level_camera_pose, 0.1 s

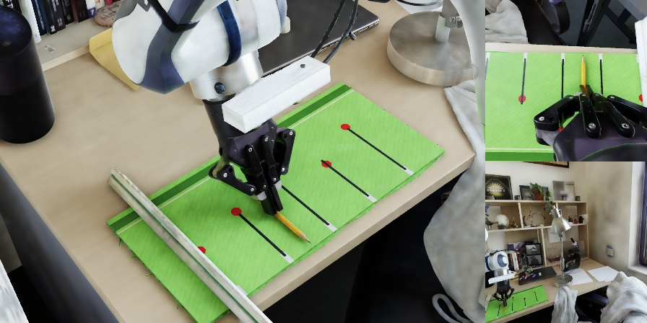R 29 679 588, 31 88 -36, -76 0 -65, 6. Camera 701, -1 71 70, 100 1 0
R507670397531588464424500435006

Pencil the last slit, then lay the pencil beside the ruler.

R507663396525592470424500435000
